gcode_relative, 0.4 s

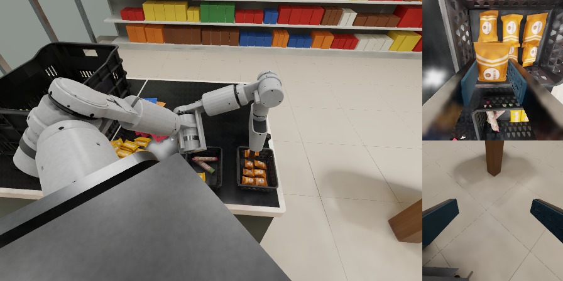R 518 -413 -64, 73 3 -68, 4 -100 0, 94. L 489 358 100, -1 0 -100, -70 -71 1, 34. Base. Head 52 46. Camera 38 42 711, 43 55 -72, 79 -61 0

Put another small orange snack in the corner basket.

T2 G91 G1 X5.9 Y-19.9 Z-50.4 A-0.1 B-0.3 C0.2 S0.0
M100 (base) 0.0 0.0 -0.2
